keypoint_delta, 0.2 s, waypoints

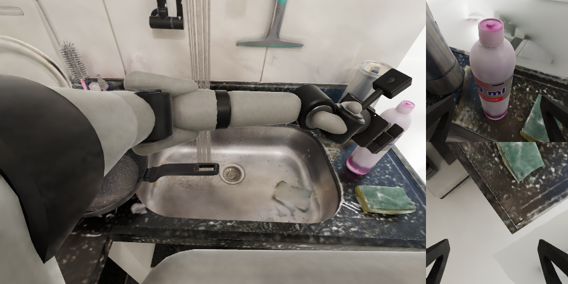R 522 322 162, -16 98 13, 61 -1 79, 89. L 376 320 368, 86 41 30, 33 0 -94, 86. Base. Camera 682, 1 72 70, 100 -1 0

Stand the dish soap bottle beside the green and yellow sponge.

done
